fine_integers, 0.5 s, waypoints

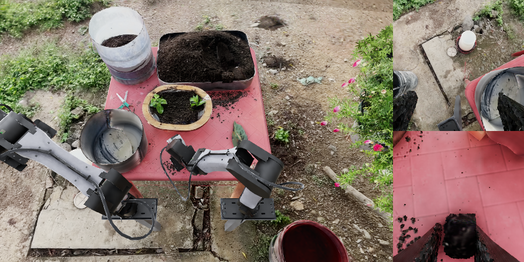R 219 46 22, 48 33 -81, 57 -82 0, 37. L 127 466 312, 24 44 -87, 88 -48 0, 94. Camera -164 -36 962, 47 1 -88, 0 -100 -1
21926,4628,2165,-27010,-8507,-8656,3670,12749,46637,31213,-24117,-14319,-6403,9400

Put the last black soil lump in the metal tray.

21794,4482,2028,-27081,-8522,-8508,2382,12769,46637,31201,-24142,-14317,-6380,9400
